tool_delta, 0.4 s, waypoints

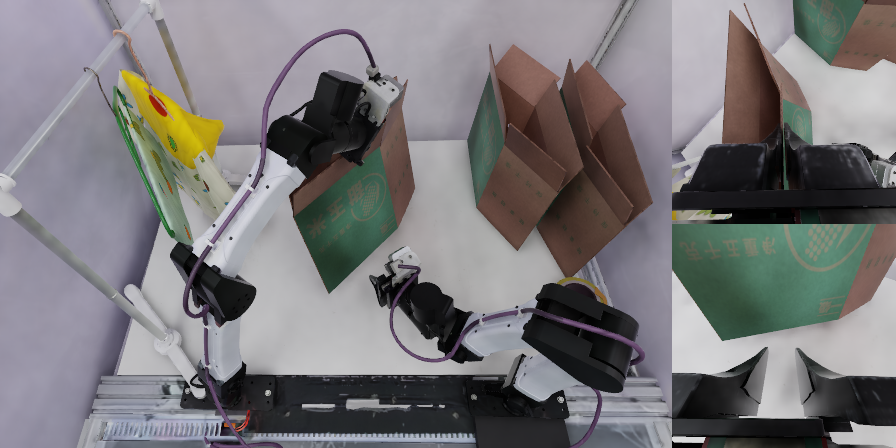R 63 851 395, -52 20 83, 85 0 53, 40. L 32 603 562, 51 57 65, 70 16 -69, 2. Camera 953, -4 85 53, 100 5 0

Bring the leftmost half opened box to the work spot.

R500500500500500500499 L499556467466511524498
